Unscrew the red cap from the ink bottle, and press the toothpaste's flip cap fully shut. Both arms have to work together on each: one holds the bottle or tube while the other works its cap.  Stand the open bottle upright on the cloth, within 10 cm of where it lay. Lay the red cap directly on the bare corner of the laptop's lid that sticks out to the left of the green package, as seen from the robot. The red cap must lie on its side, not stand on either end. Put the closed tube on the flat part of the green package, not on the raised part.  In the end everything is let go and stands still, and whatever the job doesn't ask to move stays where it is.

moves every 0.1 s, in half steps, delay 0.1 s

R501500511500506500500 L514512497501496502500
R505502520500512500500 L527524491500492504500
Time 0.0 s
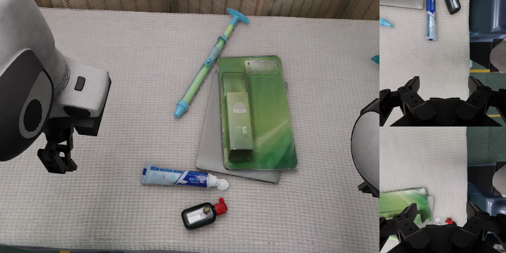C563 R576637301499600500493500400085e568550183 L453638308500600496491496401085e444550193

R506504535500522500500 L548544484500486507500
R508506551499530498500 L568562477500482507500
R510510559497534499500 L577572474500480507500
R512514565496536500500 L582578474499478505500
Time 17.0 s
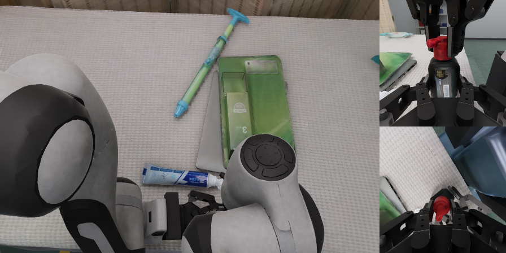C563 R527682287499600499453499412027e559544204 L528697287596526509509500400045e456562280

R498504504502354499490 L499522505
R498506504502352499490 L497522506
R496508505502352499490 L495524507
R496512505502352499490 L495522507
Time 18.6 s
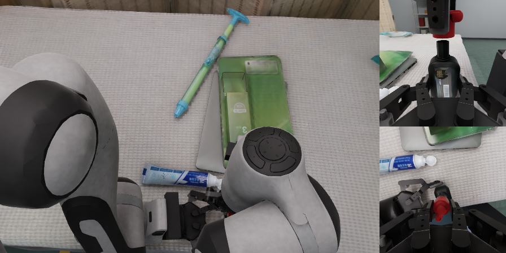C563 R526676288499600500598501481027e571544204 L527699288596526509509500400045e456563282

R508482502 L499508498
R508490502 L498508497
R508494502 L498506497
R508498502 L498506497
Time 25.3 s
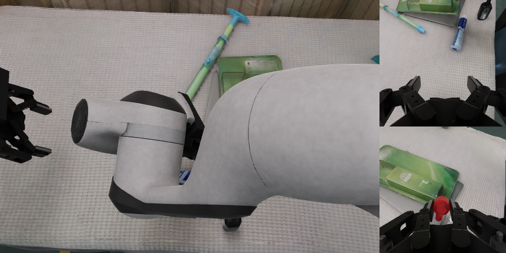C563 R517673324570570518536488408027e551556259 L430654322551585513517505402082e448543221

R474536547514538476490 L467510503489496504500
R479554544514538476490 L474512499488496502500
R484566541516540475490 L479512496489496501500
R495580528511532480490 L479512496489496501500
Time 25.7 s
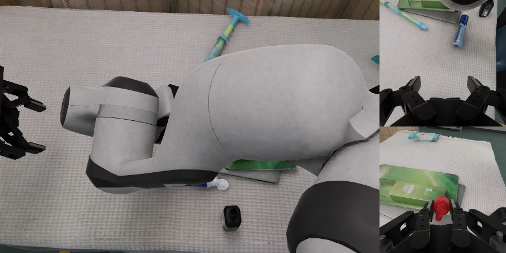C563 R516676331579560511518495402027e544566269 L429654323550586512517504402082e447542223

R503584517507524484490 L479510496490496503500
R506576506503516489490 L483508498492498502500
R507558500500512493490 L489506501
R503542498500508496490 L497504502
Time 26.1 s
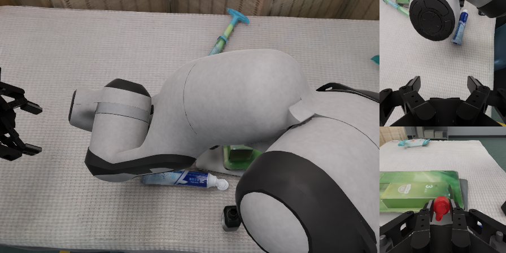C563 R518687334585552504505500400027e538578278 L426655322549586510519501402082e447542224

R498532497
R495526496
R494524494496500498490
R494520494
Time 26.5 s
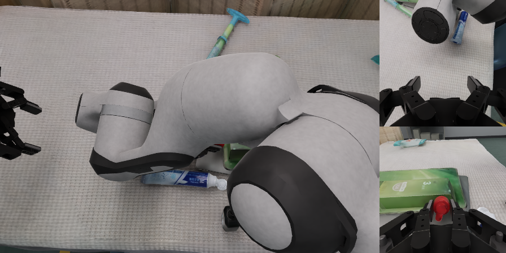C563 R520692334586550502501502400027e537582280 L426656323549586509518500402082e446542226

R493522495
R493524495
R493526495
R493524495
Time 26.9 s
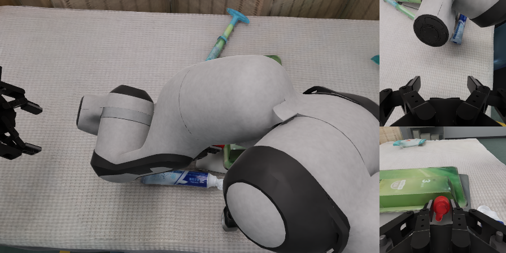C563 R520694334587550502501502400027e536583281 L426656323549587509518499402082e446542226

R491518496
R491514496
R491510496
R491510496
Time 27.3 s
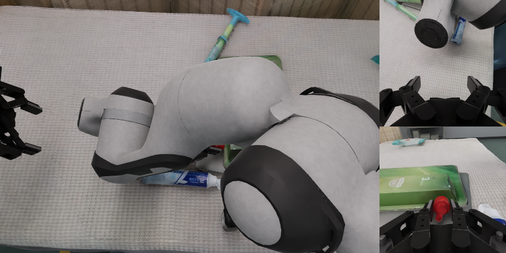C563 R520695334587549502501502400027e536585281 L426656323549587509518499402082e446542226

R491510496
R493508495
R494508497
R496504498
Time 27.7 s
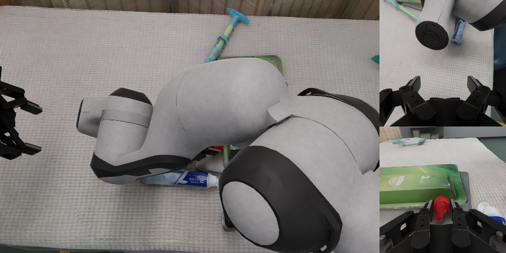C563 R519696334587549502501502400027e535585281 L426656323549587509518500402082e446542226

hold
hold
hold
L501502497
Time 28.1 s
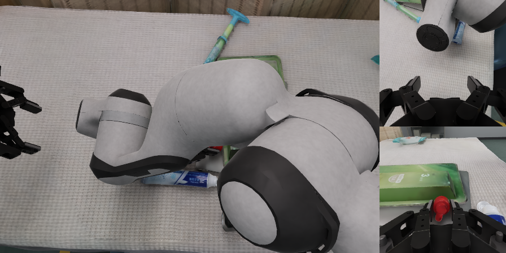C563 R518697334587550502502500400027e535586281 L426655323549587509518500402082e446542226

L502502496
L502502496
L501502497
hold
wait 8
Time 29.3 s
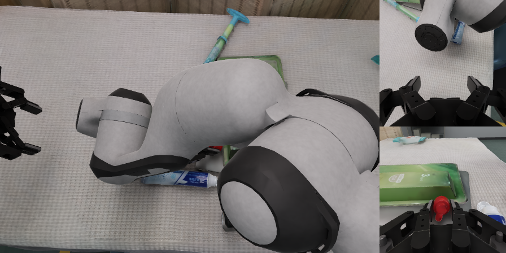C563 R518697334587550502502500400027e535586281 L426656323549587509518500402082e447542225

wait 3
R502504499
R502510499
R502516499
R500520500
R500520500
R499520498
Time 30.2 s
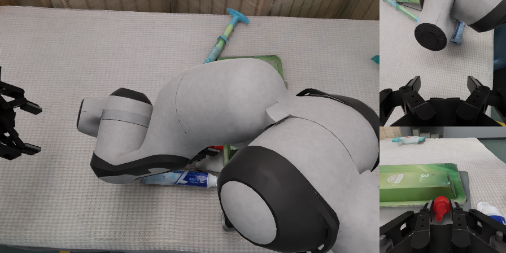C563 R519697334587550501501500400027e535586281 L426656323549587509518500402082e447542225

R497518499501500502517
R497516499501500502517
R497514499501500502517
R497514499501500502511
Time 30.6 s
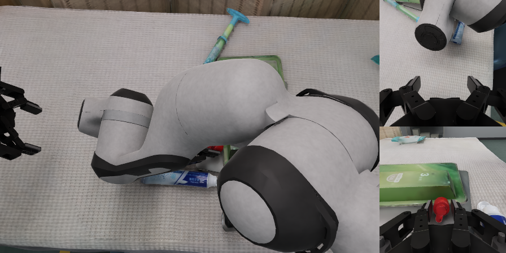C563 R519698334587550501501500400039e535586282 L426656323549587509518500402082e447542225

R497514499
R497510499
R497506499
hold
